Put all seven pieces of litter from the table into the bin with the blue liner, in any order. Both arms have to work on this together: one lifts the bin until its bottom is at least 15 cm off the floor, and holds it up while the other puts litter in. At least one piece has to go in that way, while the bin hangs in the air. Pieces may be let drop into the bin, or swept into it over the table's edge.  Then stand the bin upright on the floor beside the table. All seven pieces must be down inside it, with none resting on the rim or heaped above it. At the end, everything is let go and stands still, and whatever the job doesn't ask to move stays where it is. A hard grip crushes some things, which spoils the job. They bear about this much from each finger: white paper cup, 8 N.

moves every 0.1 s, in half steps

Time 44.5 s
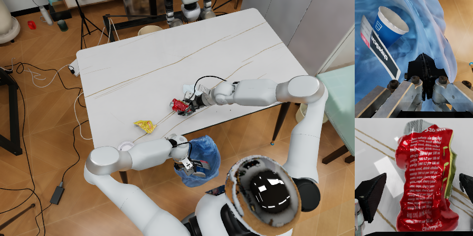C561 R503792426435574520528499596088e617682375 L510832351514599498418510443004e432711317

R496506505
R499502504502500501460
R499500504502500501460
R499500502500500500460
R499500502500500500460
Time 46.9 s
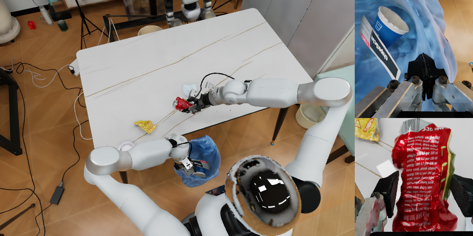C561 R509773414434572521530500596059e633675366 L510832351514599498418510443004e432711317

R526504428
R524508426498500499490
R528516429496500499490
R529520432e542518482
R527526437497502497490e534520486
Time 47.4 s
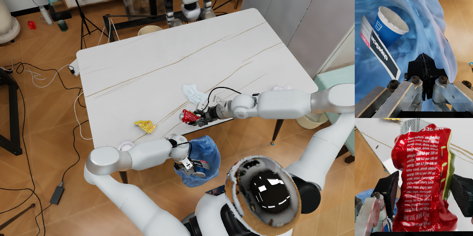C561 R515776399434573520531501595059e643676361 L510832351514599498418510443004e432711317

R529532438496502494490
R527536437496500494490
R530544449496502492490
R528550454497502491490
R527552456495502490490
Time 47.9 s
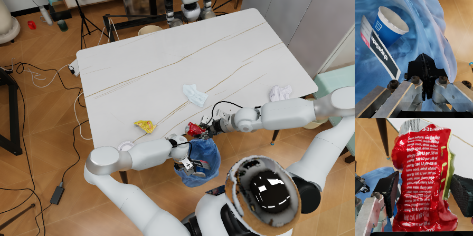C561 R524787385440578519533503594059e646680360 L510832351514599498418510443004e432711317

R526554460495502490490
R526558466496504488490
R521548473497502491490
R518548477497502491490
R521554480496502488490
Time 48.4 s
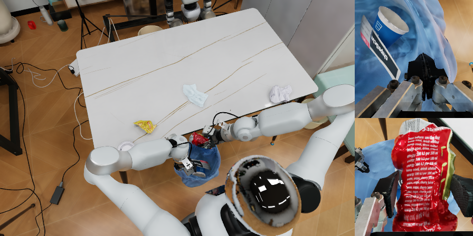C561 R530801378448584517536503593059e643682363 L510832351514599498418510443004e432711317

R520552477495502490490
R517540487498502493490e489520515
R511526493499502496490
R504514495
R500504500501500498528
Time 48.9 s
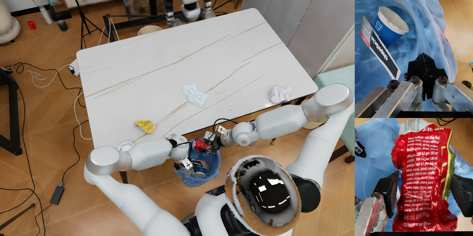C561 R533809375453587516537503593060e640685366 L510832351514599498418510443004e432711317

R499500502501500498528
R499498504500500500525
R498498506502500501509
R498498506
R499498504
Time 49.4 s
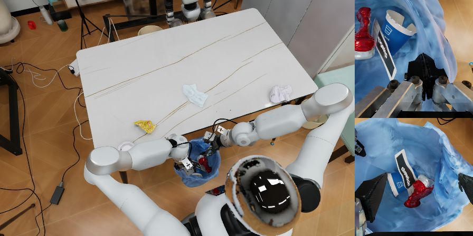C561 R533809375454587516537503593086e640684366 L510832351514599498418510443004e432711317

hold
hold
R497474501
R499450502
R498422499
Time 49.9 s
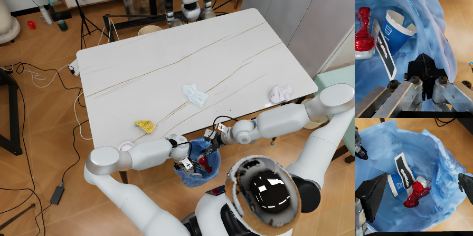C561 R533804376454587517537502593086e641682364 L510832351514599498418510443004e432711317

R499408496
R495438496
R497480497
R502502494
R501502496
R501502496
R501502496
R501502496
hold
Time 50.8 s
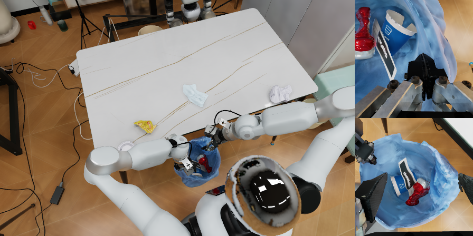C561 R533792375453587517537502593086e646677359 L510832351514599498418510443004e432711317

hold
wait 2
R481488519498502499507
R463476541496502501507
R452464562499502502505
R472478546e460464506
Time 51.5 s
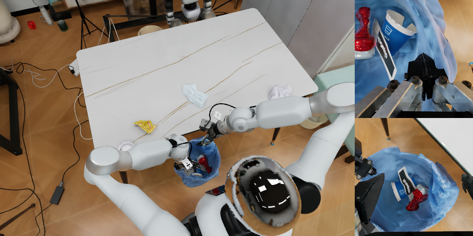C561 R526788381453587514538505592092e640674362 L510832351514599498418510443004e432711317

R466478539500502500500e449460507
R458476543498504499500
R445466558
R464478539
R460482533500504500500e446470503
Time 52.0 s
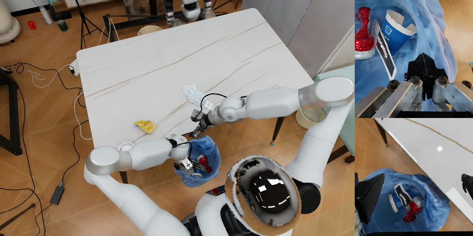C561 R518783389454587515539506592092e630668364 L510832351514599498418510443004e432711317

R448484531498506499500e429464506
R435474544502506501500
R460482533
R454486525502506501500
R441490520502508501500e432482503
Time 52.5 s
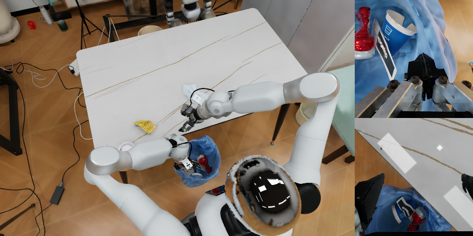C561 R504780395455588515545507589092e614663366 L510832351514599498418510443004e432711317

R424484526504506501500e418478500
R456486524
R453490520502506501500
R439494514502508501500
R423492510504508501500
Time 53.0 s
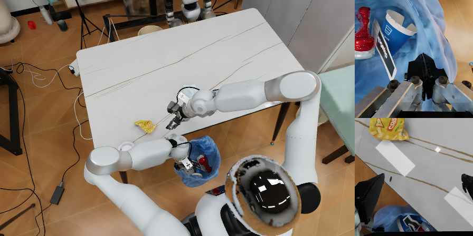C561 R489778398456588519549506587092e598661367 L510832351514599498418510443004e432711317

R452492512502506501500
R449496507502506501500
R437500507503510499500
R425498498504508501500e448536517
R449496507504506501500e480542523
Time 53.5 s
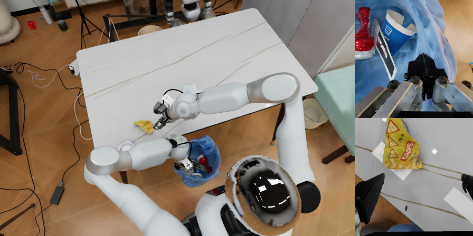C561 R475778398458588523555504584092e585665368 L510832351514599498418510443004e432711317

R461500504502506501500
R460498501
R459498497502504501500e480536517
R470498503e493546523
R475500500499504502500
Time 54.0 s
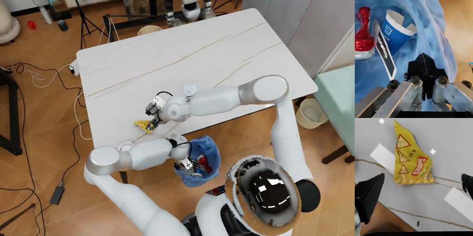C561 R467779397459588525558503582092e581673372 L510832351514599498418510444004e432711317

R478496503
R480498502
R483498501502504501500e497536516
R485498501e500542519
R482500498
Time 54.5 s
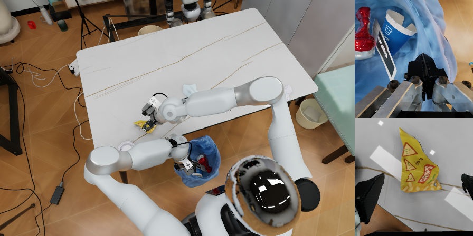C561 R463779397460588526559503580092e579679374 L510832351514599498418510444004e432711317

R488498504
R494496504
Re504514506
Re504514506
hold
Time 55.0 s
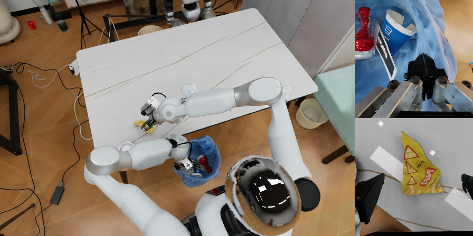C561 R462779397459587526559503580092e579681375 L510832351514599498418510444004e432711317

hold
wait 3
R494530504502494501500
R489560507503486499500
R494568504499486497500
R492552504498494499500
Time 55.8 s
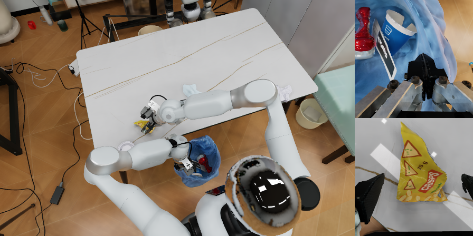C561 R460789398458587524553502585092e577686376 L510832351514599498418510444004e432711317

R491544510
R492538504
R495528503
R495514503
R498510499
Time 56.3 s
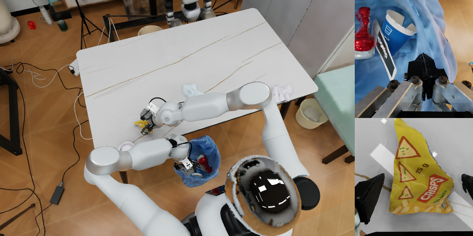C561 R459795400458587524553502585092e574691377 L510832351514599498418510444004e432711317

R500506500500500500460e503512503
R500504500500498500460e503512503
R500500500500500500460
R500498500500500500460
R499500497500500500460
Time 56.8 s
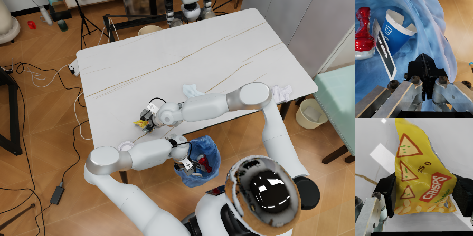C561 R459796400458587524553502585058e575692377 L510832351514599498418510444004e432711317

R499500497500500500460
R500500500500500500460
R500470500
R501440498
R497402501
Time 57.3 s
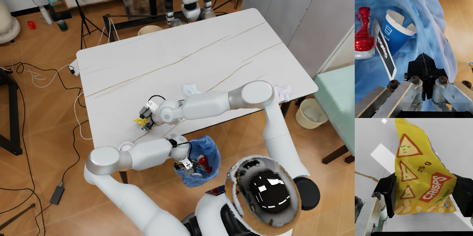C561 R459788399458587524553502585058e576688376 L510832351514599498418510444004e432711317

R499388502
R497426501
R497476501
R504506499
R503504499
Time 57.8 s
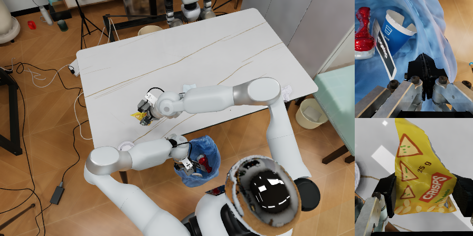C561 R458776400457587524553502585058e580682375 L510832351514599498418510444004e432711317

R503504499
R503504499
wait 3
R528500492496498505490
R557502485492498510490
R574502480490498511490
R544502476493496508490
R542504474496496507490e551480493
